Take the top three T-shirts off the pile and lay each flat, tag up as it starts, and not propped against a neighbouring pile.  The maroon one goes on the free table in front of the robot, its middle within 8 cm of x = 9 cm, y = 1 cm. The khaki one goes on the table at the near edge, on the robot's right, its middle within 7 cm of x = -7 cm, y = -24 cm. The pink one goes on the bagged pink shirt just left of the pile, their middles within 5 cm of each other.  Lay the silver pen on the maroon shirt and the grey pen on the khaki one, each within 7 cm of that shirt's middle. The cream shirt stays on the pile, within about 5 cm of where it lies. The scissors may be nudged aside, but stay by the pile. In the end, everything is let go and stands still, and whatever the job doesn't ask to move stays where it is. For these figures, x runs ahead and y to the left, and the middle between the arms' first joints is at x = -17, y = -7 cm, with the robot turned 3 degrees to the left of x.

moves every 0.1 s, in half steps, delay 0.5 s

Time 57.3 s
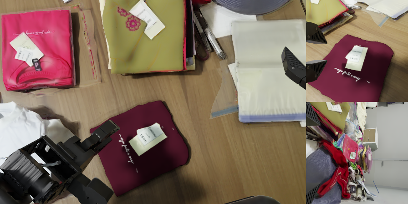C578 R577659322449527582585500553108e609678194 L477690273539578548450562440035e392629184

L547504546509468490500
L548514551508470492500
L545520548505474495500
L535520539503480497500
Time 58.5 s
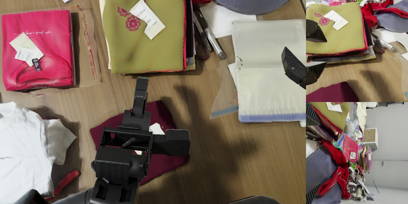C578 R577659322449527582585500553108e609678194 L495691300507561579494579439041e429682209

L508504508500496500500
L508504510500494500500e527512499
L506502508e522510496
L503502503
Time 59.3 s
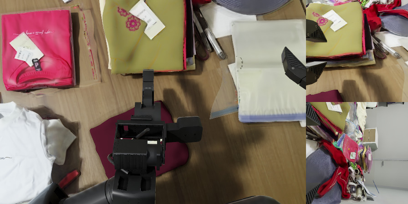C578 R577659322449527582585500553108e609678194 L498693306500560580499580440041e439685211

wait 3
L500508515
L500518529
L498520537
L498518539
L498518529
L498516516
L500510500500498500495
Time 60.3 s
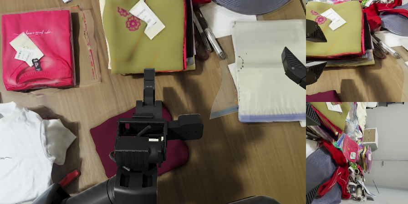C578 R577659322449527582585500553108e609678194 L499695307500561580500580439041e440686211

L501506490500498500495
L502504484500500500491
L502502484500502500493
L500498492500500500485
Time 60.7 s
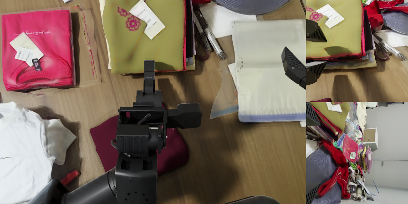C578 R577659322449527582585500553108e609678194 L499699313500560580500580440041e441686213

L500492500500500500488
L501494502500500500469
L501496502500500500474
L500496500500500500483
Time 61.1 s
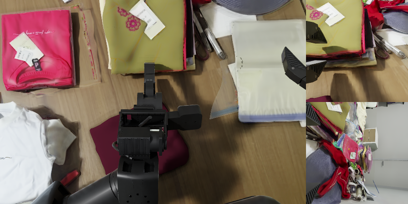C578 R577659322449527582585500553108e609678194 L499700312499560580500580440035e441686212

L499496502501500498485
L501496502501502498485
L499496502502502501485
L499474496510500501490
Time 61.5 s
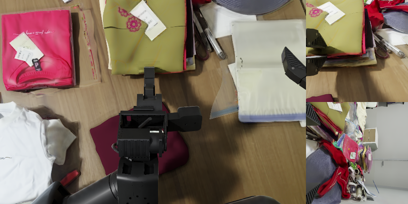C578 R577659322449527582585500553108e609678194 L499699311499560580500580440017e441686212

L500452492516500500490
L504444487519500499490
L502446486519500499490e500506477
L502448486517502498490
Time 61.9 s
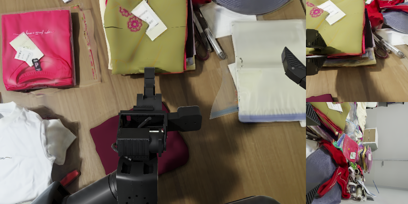C578 R577659322449527582585500553108e609678194 L499699311500561580500580439016e441686212

L500448485517502498490
L500466492511500499490
L502492494
hold
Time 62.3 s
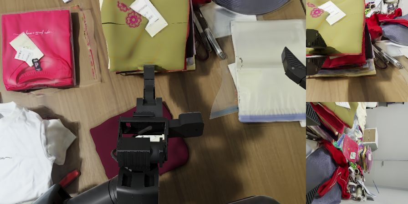C578 R577659322449527582585500553108e609678194 L499689310499551586500586449016e440686210

hold
hold
hold
hold
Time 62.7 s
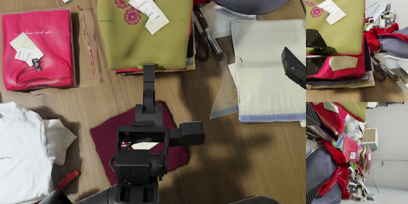C578 R577659322449527582585500553108e609678194 L499681308499542591500591458016e440687208

hold
L504500485498516501490
L508498469496534501490
L506488462498540501490
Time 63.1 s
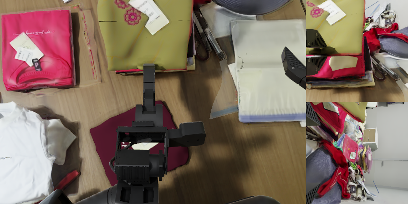C578 R577659322449527582585500553108e609678194 L499681308499543591500591457016e440687208

L504484464499538502490
L504484464499538502490
L502484463497538503490
L504486464497538503490
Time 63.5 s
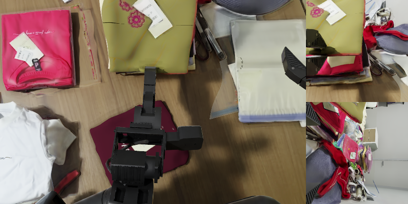C578 R577659322449527582585500553108e609678194 L500683306507545589497589455016e434684206

L505486466499538504490
L506490464498536506490e454440479
L508492465498536508490e468452487
L513502460495536509490
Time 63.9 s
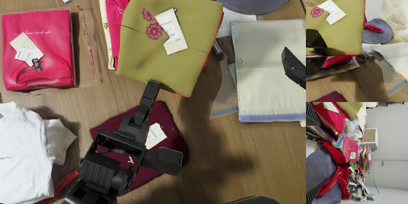C578 R577659322449527582585500553108e609678194 L502682297533548581483587455016e414672201

L514504462495536509490
L520508458493536511490
L520512458494536513490
L530512452495536511490
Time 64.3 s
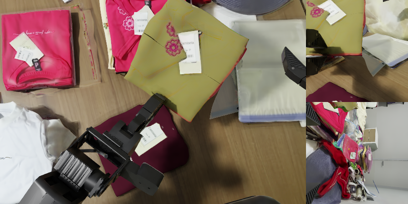C578 R577659322449527582585500553108e609678194 L506681287553552567469585458016e402658197

L535516449492536512490
L540518447494536515490
L539518449496534515490
L525510468498522508490
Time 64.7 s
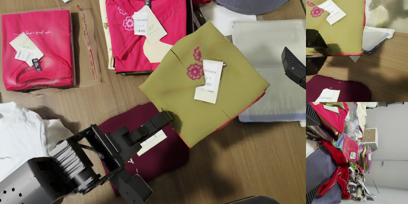C578 R577659322449527582585500553108e609678194 L510683277565559547452580465016e400653199

L525514468497522510490e528526533
L533524455496528515490e541534547
L530514467498520508490
L527520470499520510490
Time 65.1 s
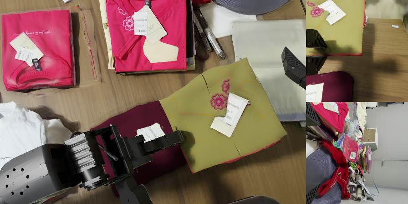C578 R577659322449527582585500553108e609678194 L517687266568568527437573475016e403656207

L530532458497526518490
L528522464496522513490
L521532475500516515490
L519544476502516517490
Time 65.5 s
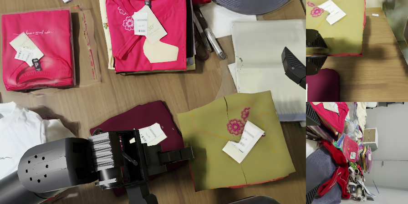C578 R577659322449527582585500553108e609678194 L523691257566574513428567486015e410661215

L521544470498516516490
L510528486499510510490
L506524493500506508490
L503526497502504509490
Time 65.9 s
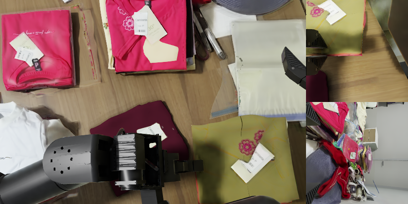C578 R577659322449527582585500553108e609678194 L528696251559580503420560496015e416665223

L505526497500502508490
L503522497500502506490
L502518499500502506490
L503514497
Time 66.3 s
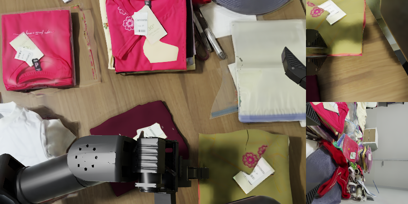C578 R577659322449527582585500553108e609678194 L531703247552585498415552503015e422667227

L502512499499500504490
L502514499499502504490
L503514497501502504490
L501510498
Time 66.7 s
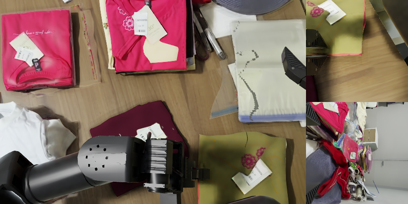C578 R577659322449527582585500553108e609678194 L531708246547588498412548504015e425669229

L501504498499500502515
L501502498499500502515
L501502498499500502513
L501502498500502500506
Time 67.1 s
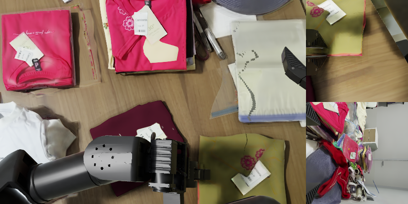C578 R577659322449527582585500553108e609678194 L532710246545589498411545505015e426669230

hold
hold
hold
hold
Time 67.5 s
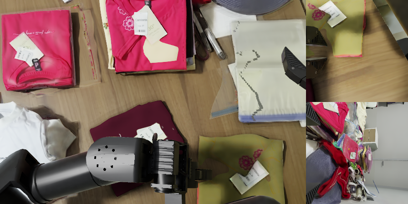C578 R577659322449527582585500553108e609678194 L532711246544590498410544505026e427670230

hold
hold
hold
hold
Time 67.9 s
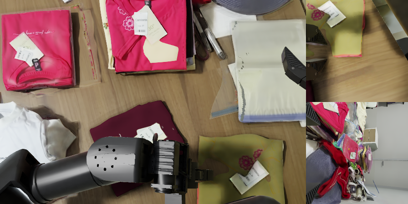C578 R577659322449527582585500553108e609678194 L532711246544590498410544506029e427670230

hold
L494464513499496498500
L489430526498490493500
L475428547503478488500
L465446551504468487500
L463462546502464486500
L464472540501466488500
L462480539503464488505
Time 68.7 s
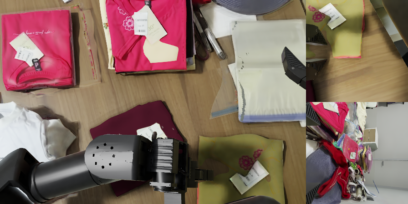C578 R577659322449527582585500553108e609678194 L531707246545589497411545503029e426669230

L464484540505464489505
L463486536503464488506
L463486536503464488500
L463490536505464489500
